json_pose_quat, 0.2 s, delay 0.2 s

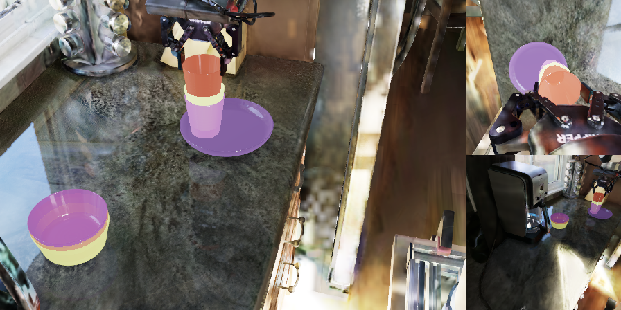R 500 -366 348, 1 -1 -100, 100 1 1, 76. Camera 188 518 883, 22 -76 -62, -96 -28 0
{"arm": {"position": [0.500, -0.366, 0.348], "rotation": [0.008, 0.703, 0.711, 0.000], "gripper": 0.076}}

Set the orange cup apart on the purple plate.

{"arm": {"position": [0.458, -0.413, 0.417], "rotation": [0.000, 0.706, 0.708, 0.000], "gripper": 0.036}}
